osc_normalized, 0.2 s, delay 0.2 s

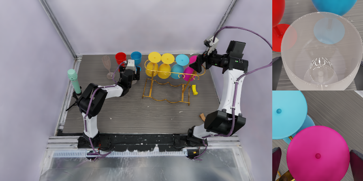R 370 -311 350, 69 58 -43, 66 -75 6, 87. L 474 69 123, 95 -11 -28, -12 -99 -2, 86. Camera -162 11 973, 49 2 -87, -1 -100 -3

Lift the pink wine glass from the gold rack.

[0.004, -0.002, -0.001, 0.000, 0.000, 0.000, -1.00, 0.000, 0.000, 0.000, 0.000, 0.000, 0.000, -0.99]
